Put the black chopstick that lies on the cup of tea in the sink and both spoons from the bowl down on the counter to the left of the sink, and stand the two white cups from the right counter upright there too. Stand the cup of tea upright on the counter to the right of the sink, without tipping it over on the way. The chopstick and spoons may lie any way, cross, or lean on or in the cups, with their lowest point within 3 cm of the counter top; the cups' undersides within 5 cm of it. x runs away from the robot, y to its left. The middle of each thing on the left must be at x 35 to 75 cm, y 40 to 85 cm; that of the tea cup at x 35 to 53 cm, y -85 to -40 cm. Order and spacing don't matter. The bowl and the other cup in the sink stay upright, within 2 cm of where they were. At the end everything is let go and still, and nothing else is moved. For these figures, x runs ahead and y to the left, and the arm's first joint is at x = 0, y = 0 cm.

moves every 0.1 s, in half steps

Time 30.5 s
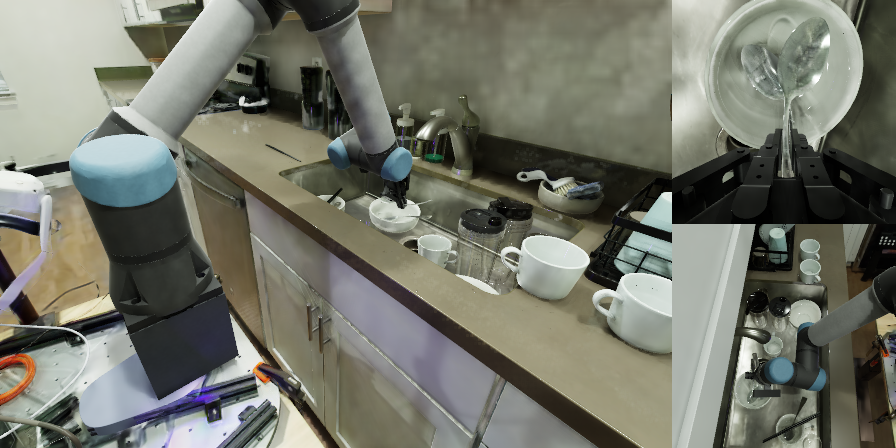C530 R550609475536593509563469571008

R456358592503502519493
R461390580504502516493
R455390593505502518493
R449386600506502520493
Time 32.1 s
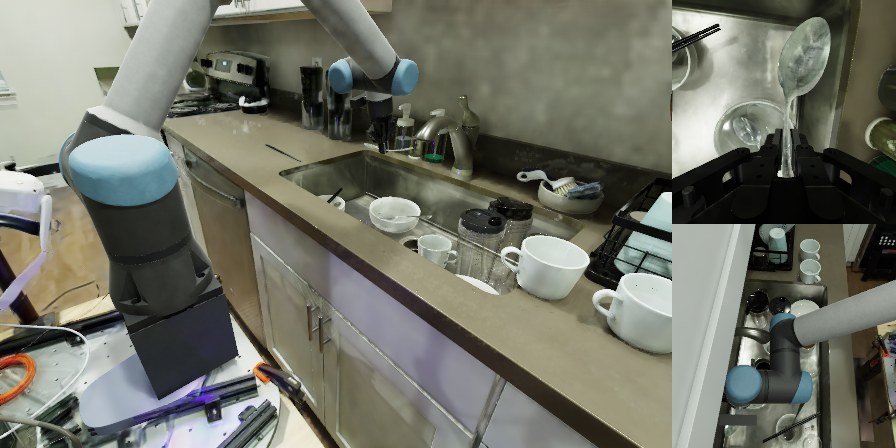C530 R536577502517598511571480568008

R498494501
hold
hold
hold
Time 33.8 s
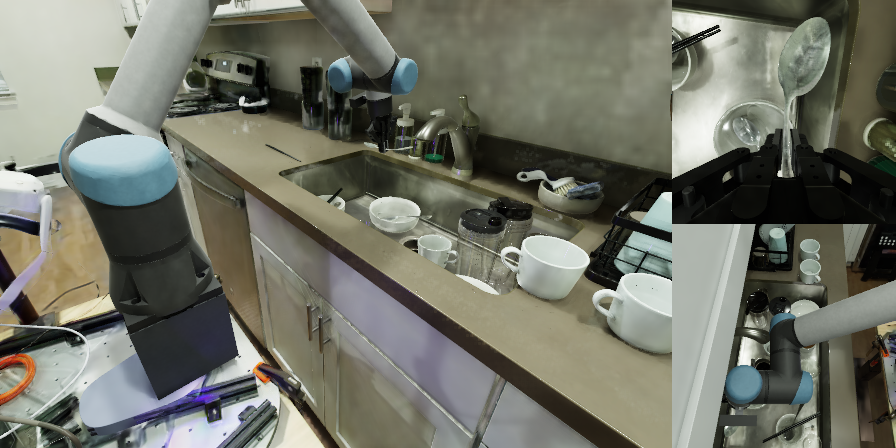C530 R536577503517598512570480568008

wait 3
R478500526502500504493
R415504591508500514493
R325508672511502528493
R332508661510502527493
R253510708509504538493
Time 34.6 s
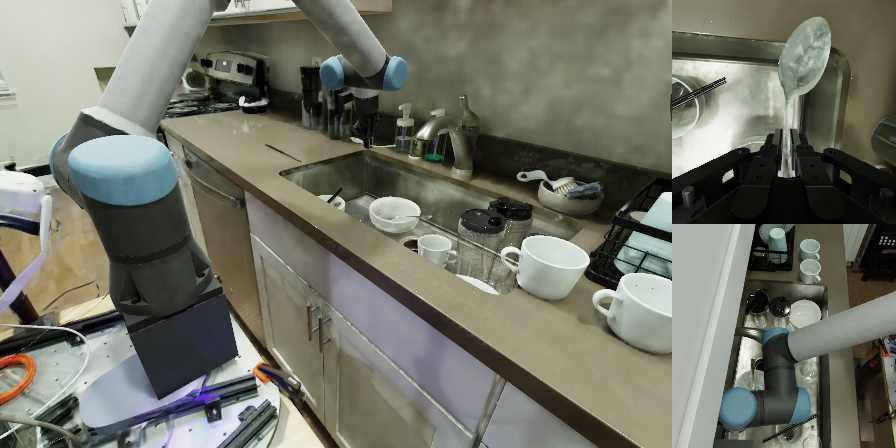C530 R522577518509598515573483567008

R301508657506502528493
R240508679504504537493
R296506631502502529493
R261504634499504532493
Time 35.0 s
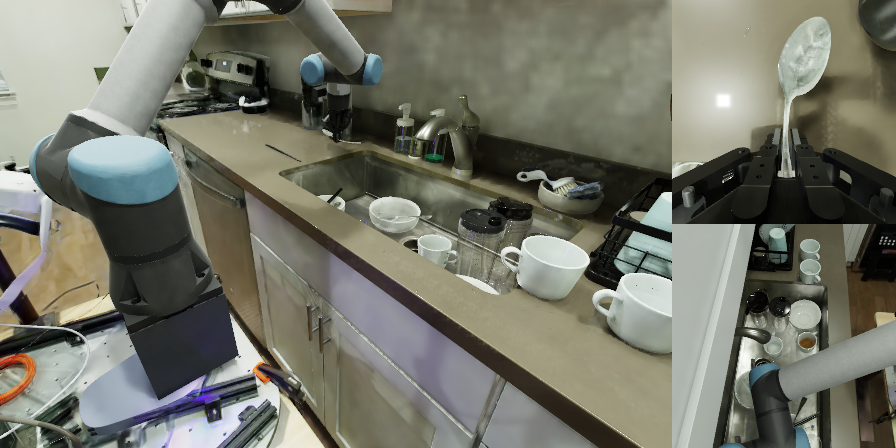C530 R495578538496598518575491565008

R320502595499502523493
R336502579498502522493
R387502552497502515493
R426502531499500510493
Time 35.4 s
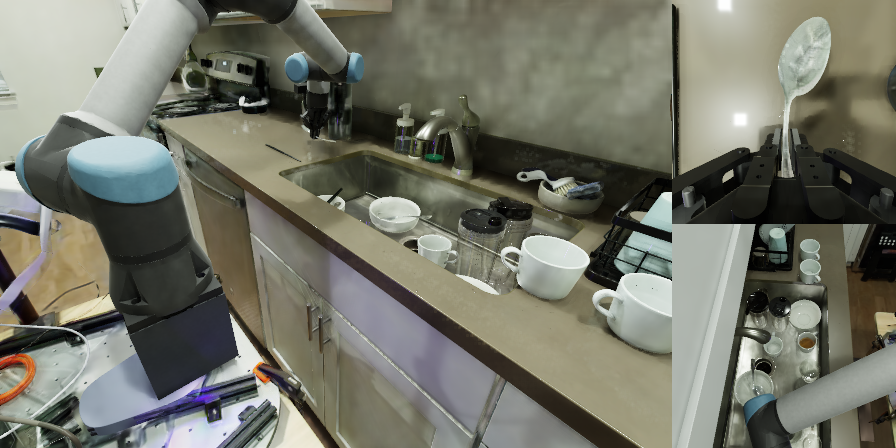C530 R476578548488598517577498564008

R455502518
R475500509
R486500503
R489500501
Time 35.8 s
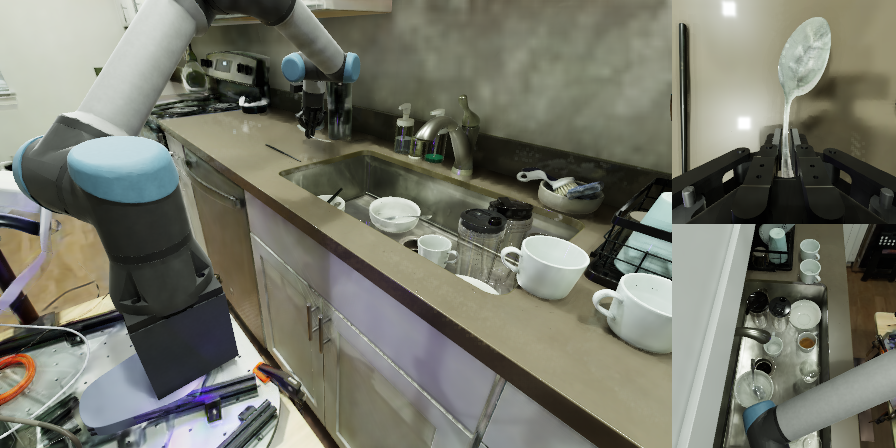C530 R472578550486598517577500564008

R493500499
R496500500
hold
hold
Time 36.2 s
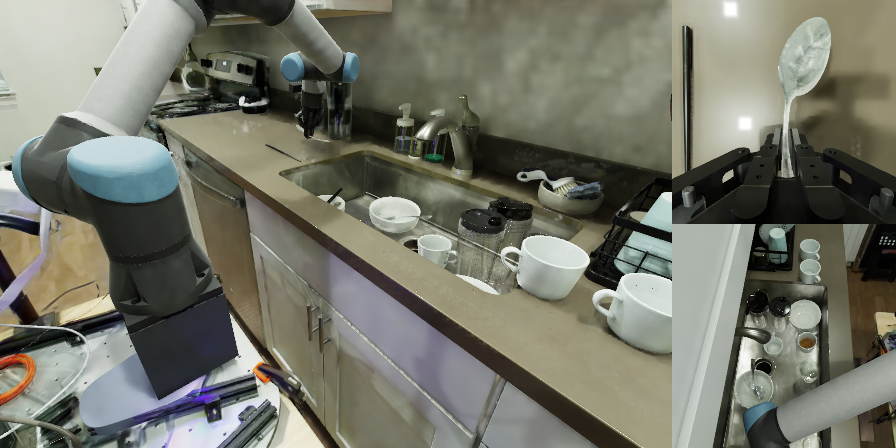C530 R471579550486598517576500564008

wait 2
R502510499
R502520499
R502530499
R502538499
R502540499
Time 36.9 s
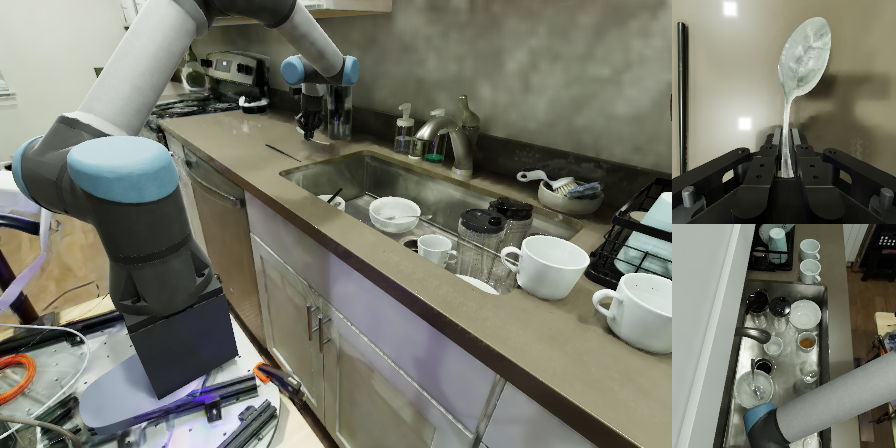C530 R471581550486597517576500565008

R502540499
R502530499
R502522499
R502514499500500500515
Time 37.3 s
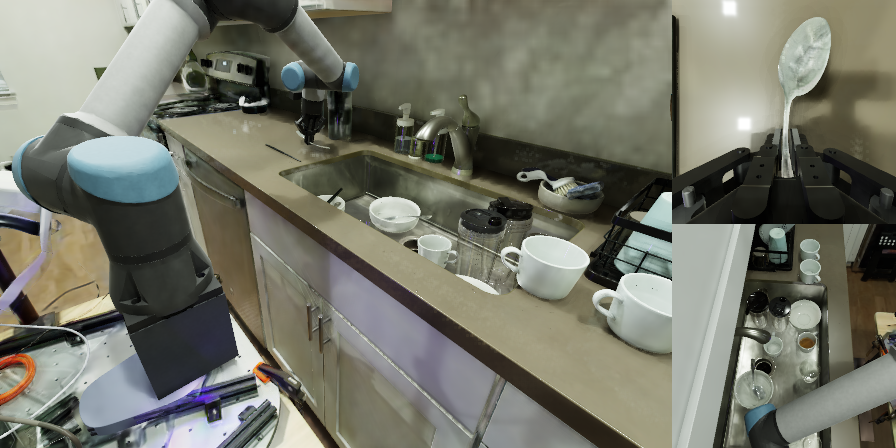C530 R471585550486597517576500565008

R501508497500500500515
R501506497500500500515
R501502497500500500515
hold
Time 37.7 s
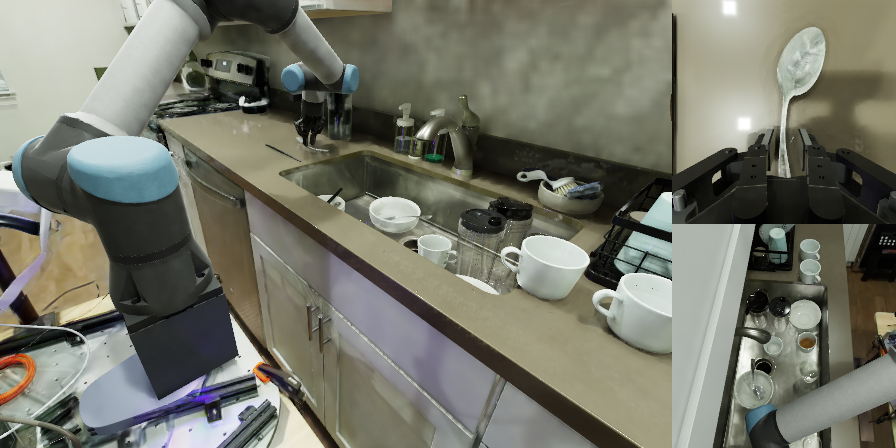C530 R471586550486597517576500565023

hold
hold
hold
R503496501
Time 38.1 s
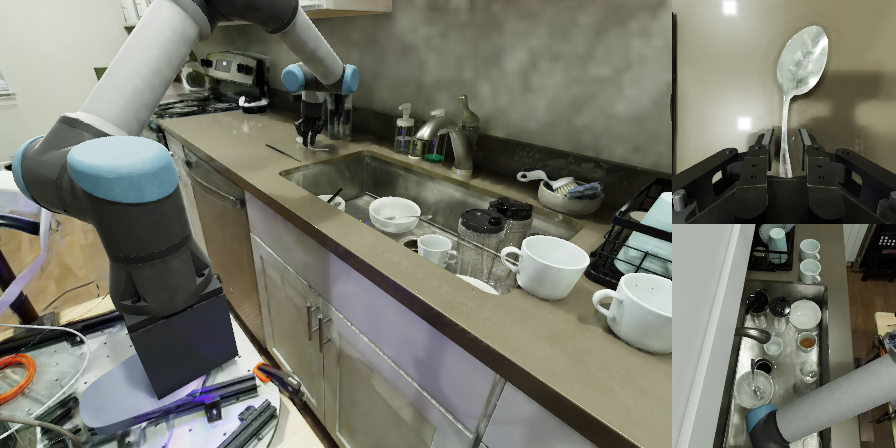C530 R471586549486598517576500565023

R503496501
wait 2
R500474500
R500454500
R499426478495500491500
R497406456491498487500
R495398423485496476506
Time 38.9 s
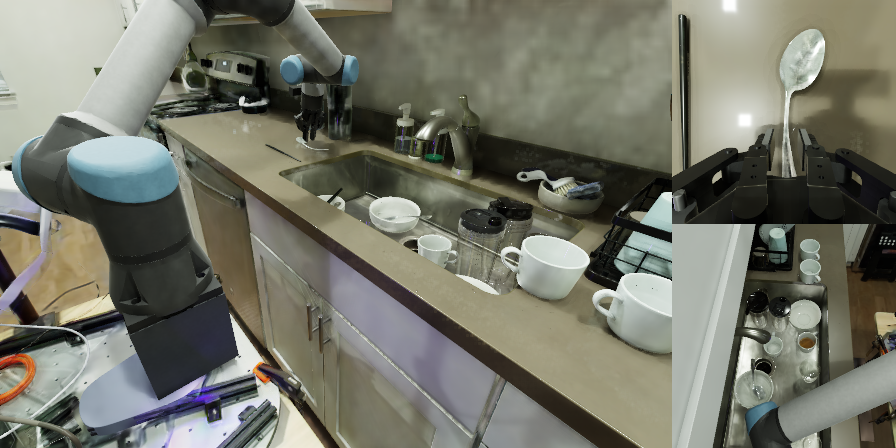C530 R472579547488598515576500565023

R491398396479494470506
R490406385476494468508
R488414381476492468508
R489430399480494472500
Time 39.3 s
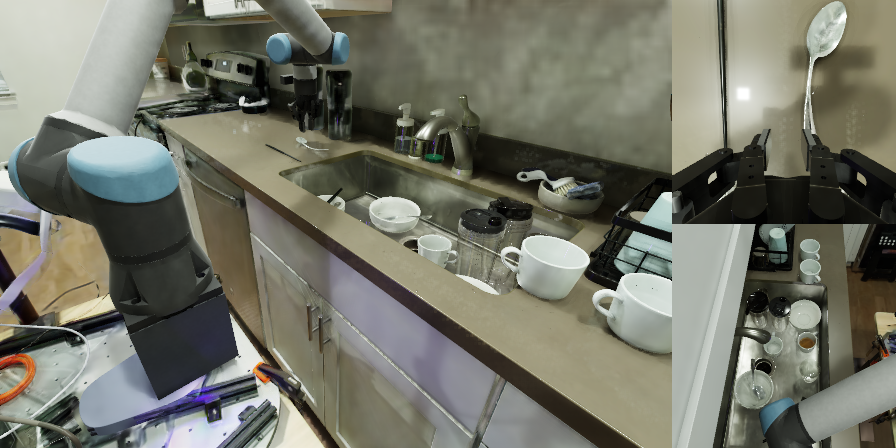C530 R471568534500600506575496566030

R489442417483494477500
R492462443489496483500
R493476465493498490500
R494486480497498495500
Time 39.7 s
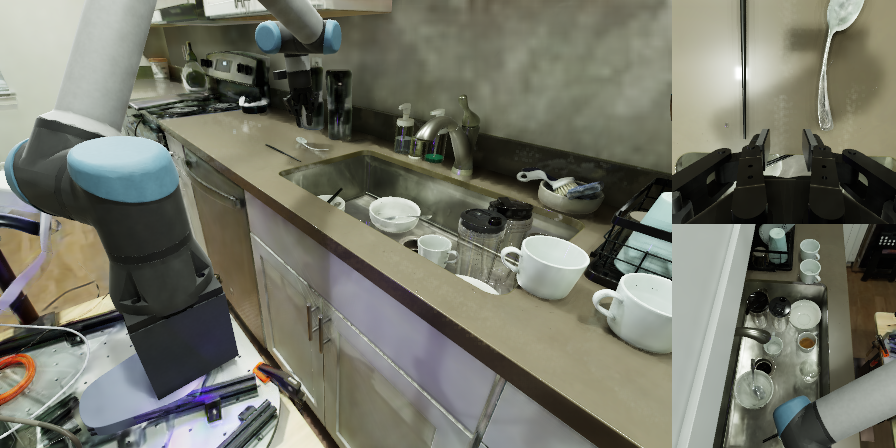C530 R471563526508600500573494568031

R493492490
R493494495
R494496497
R495496498
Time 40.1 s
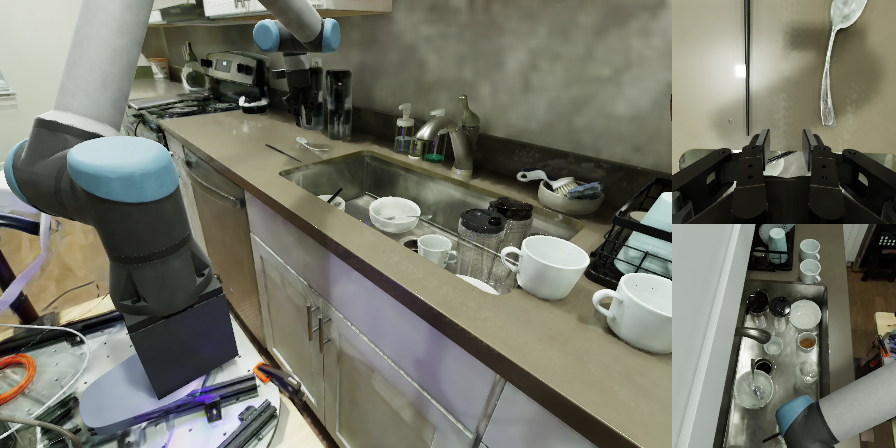C530 R471562525508600500573494568031

R496498500
hold
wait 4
R526516497498500496500
R592554485494496485500
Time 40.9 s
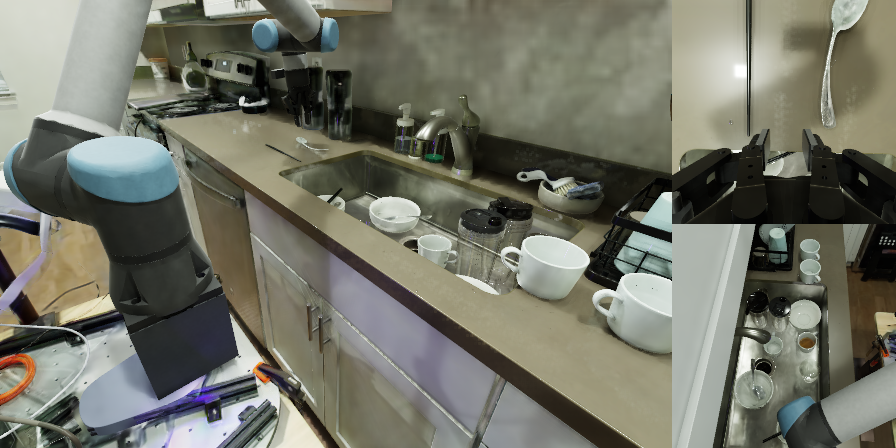C530 R471562525509600500573493569031

R683608460487494468500
R672604462487494471500
R747646423478492460500
R693618432483494468500
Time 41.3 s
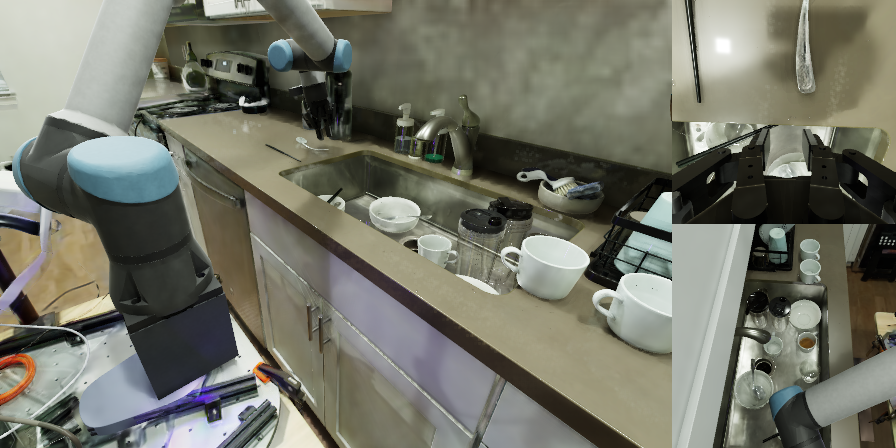C530 R492574521522597496569487571031

R754652386473492458500
R697620403476494468500
R746646349465494460500
R688614376471496468500
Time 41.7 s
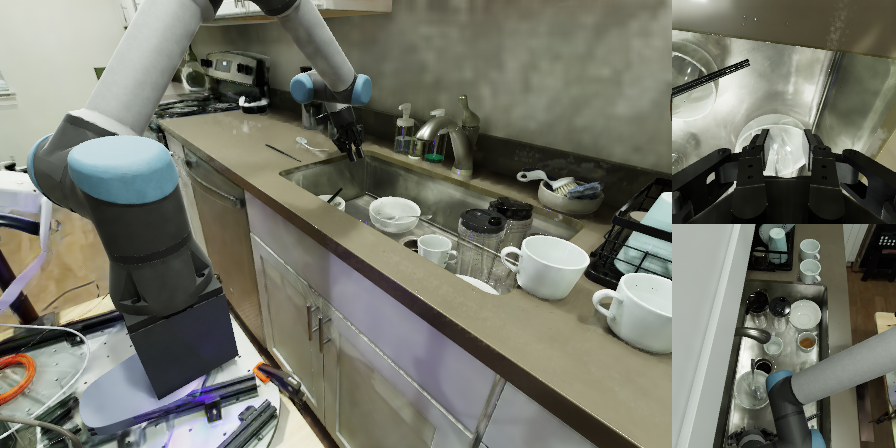C530 R519589509537592487565484575031

R717630326459498463500
R661600361470498473500
R674608325462500471500
R625580365471500479500
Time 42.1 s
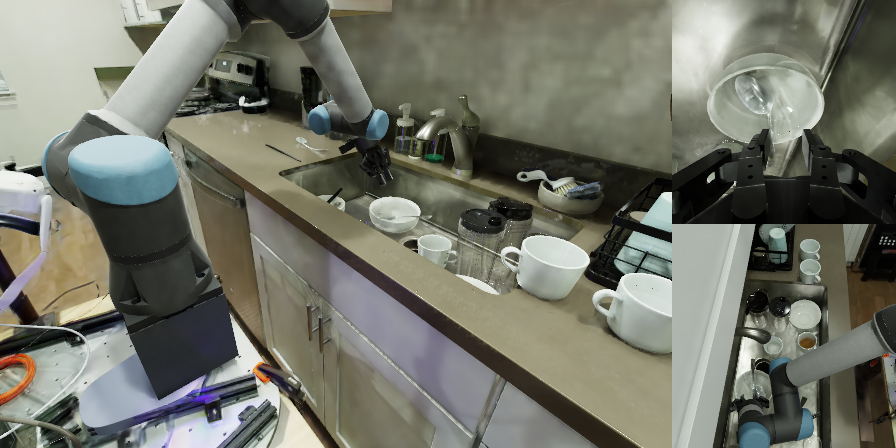C530 R541601491550583476562486577031

R623580349466502480500
R597566368470502482500
R568550399477502487500
R543536432485502492500
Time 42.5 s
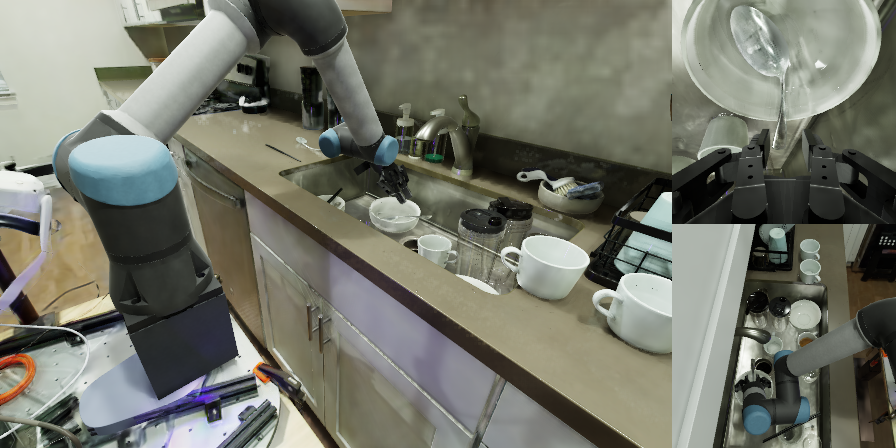C530 R553608478556576467561490579031

R523524458491502496500
R512516475
R506514486
R503512489
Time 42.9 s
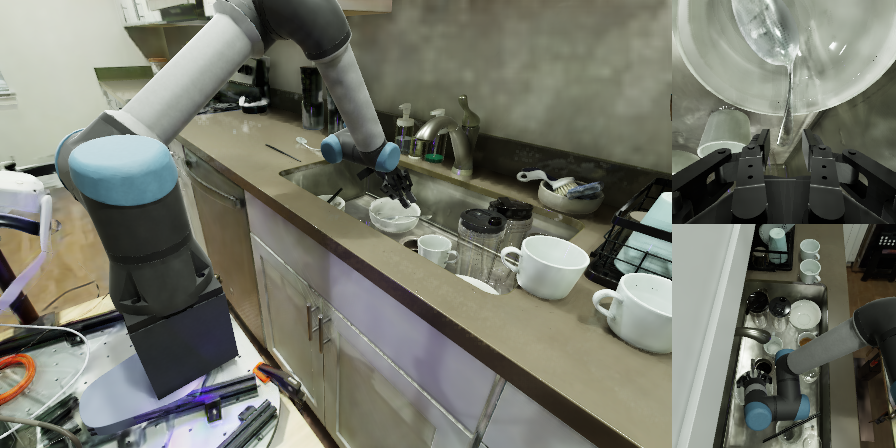C530 R555610473557574464561491579031

R501510493
R500508496
R499504498
hold
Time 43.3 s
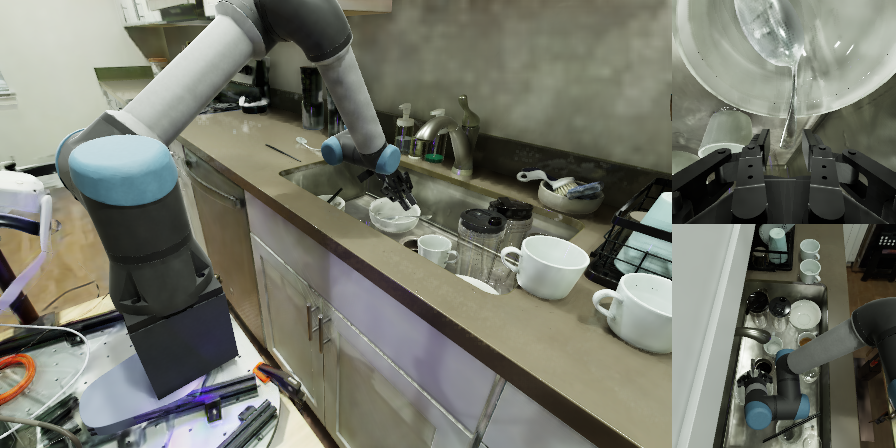C530 R556611472557574463561492578031

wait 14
R497504506
R493512513501498502500
R489520517
R485528522501496502500
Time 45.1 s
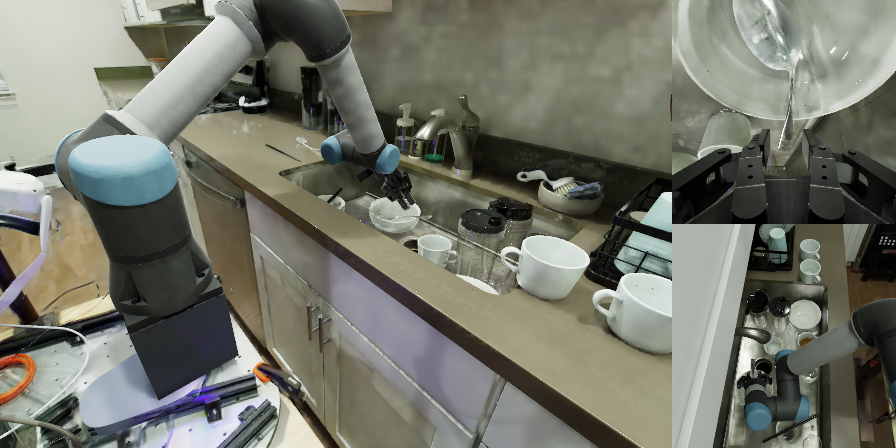C530 R555611473557574464561491579031

R482534521
R480536522
R482540521498496501500
R484540520
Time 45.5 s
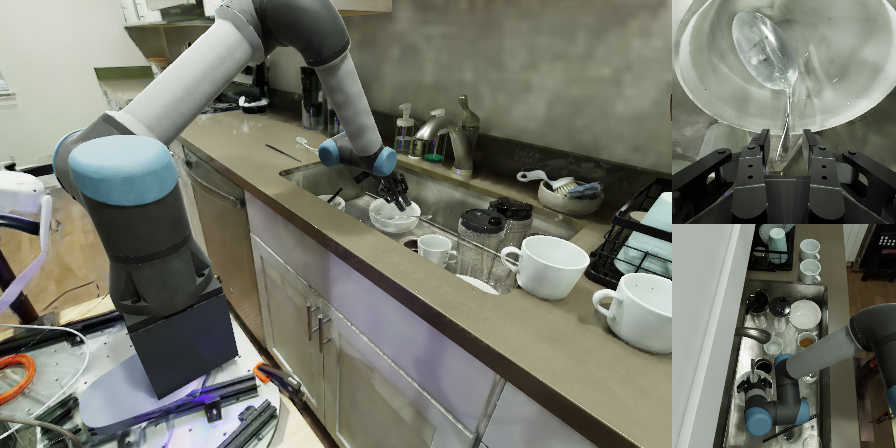C530 R553614477557575465560492580031

R491544516498496501500
R499546510
R507546501
R514544492
